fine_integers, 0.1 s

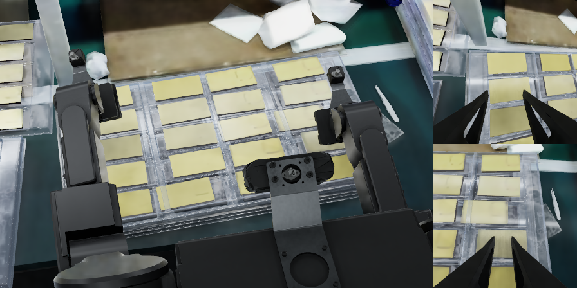R 534 -217 51, 58 3 -81, 5 -100 0, 29. L 634 233 71, 56 -14 -82, 0 -99 17, 60. Camera -355 150 1170, 62 -10 -78, -16 -99 0
53444,-21741,5067,-29732,-799,-9549,2892,63432,23284,7055,28477,757,8764,6009

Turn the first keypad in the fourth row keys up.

53316,-21416,4482,-29758,-846,-9395,3048,63267,23028,6467,28407,698,8759,6060
